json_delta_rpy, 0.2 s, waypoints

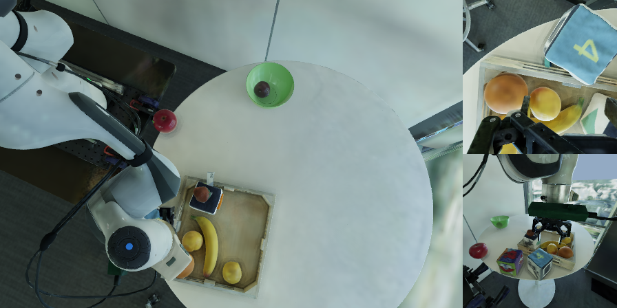R 478 -255 119, 0 1 -100, -37 93 1, 88. Camera 610 -154 977, -8 19 -98, 92 40 0

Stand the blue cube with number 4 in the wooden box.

{"arm": {"position": {"x": -31.6, "y": 1.5, "z": 4.2}, "rotation": {"roll": -0.8, "pitch": 0.1, "yaw": -14.9}}}
